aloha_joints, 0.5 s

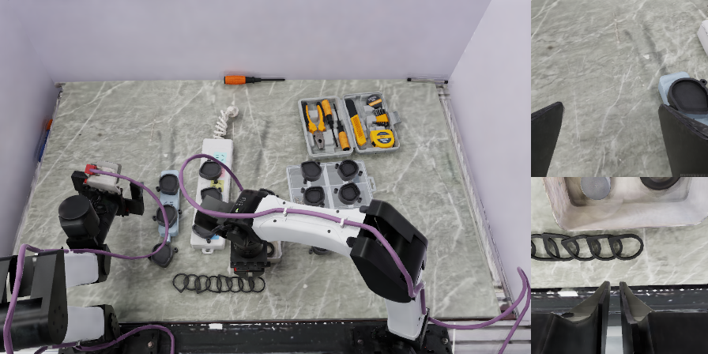R joints 63 110 82 -61 5 64, 138 13 69, 9 -2 -100, -1 -100 2, 10. L joints 7 78 10 58 15 9, 345 311 106, 98 -13 -17, -15 -98 -10, 88. Camera -160 -4 976, 51 -2 -86, -1 -100 1
[0.125, 1.369, 0.174, 1.006, 0.255, 0.159, 1.00, 1.108, 1.923, 1.429, -1.058, 0.082, 1.123, 0.11]

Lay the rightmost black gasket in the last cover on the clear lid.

[0.125, 1.369, 0.174, 1.006, 0.255, 0.159, 1.00, 1.132, 1.946, 1.359, -0.929, 0.100, 0.966, 0.11]
